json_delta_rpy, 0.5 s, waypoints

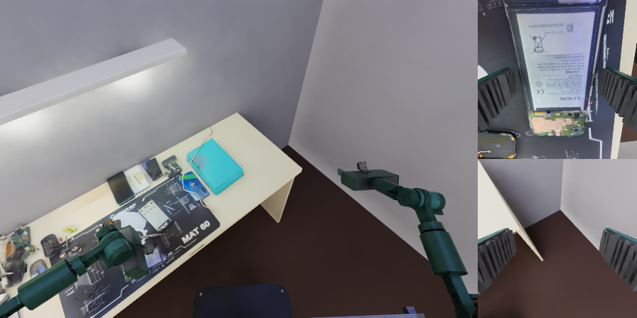R 551 -453 160, 74 2 -67, 3 -100 1, 80. L 277 355 20, 0 0 -100, -90 -43 0, 80. Base. Camera 60 1 922, 60 -1 -80, -3 -100 -1

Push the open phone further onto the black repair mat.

{"right": {"position": {"x": -0.2, "y": 0.0, "z": 0.2}, "rotation": {"roll": 0.0, "pitch": -0.1, "yaw": 0.1}}, "left": {"position": {"x": 0.1, "y": -0.5, "z": -1.5}, "grip": 0.93}, "base": {"forward": -0.2, "left": -0.1, "turn_left": 0.0}}
